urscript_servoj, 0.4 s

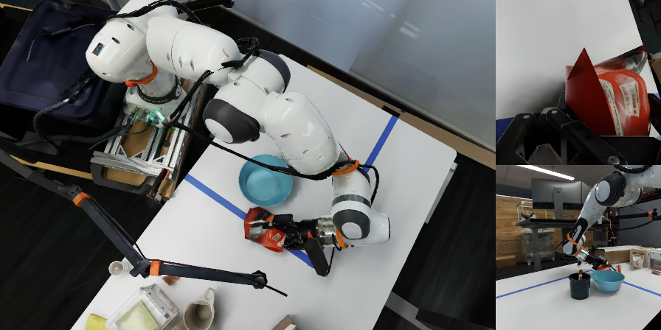R joints -19 69 -6 -64 -27 81 -84, 425 -347 45, -85 -21 -48, -52 45 73, 77. Camera 376 -425 997, -7 29 -96, 97 23 0
servoj([-0.3393, 1.2087, -0.1074, -1.1158, -0.4725, 1.4210, -1.4735])
rq_move(33)

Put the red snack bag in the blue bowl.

servoj([-0.3401, 1.2131, -0.1066, -1.0982, -0.4708, 1.4107, -1.4834])
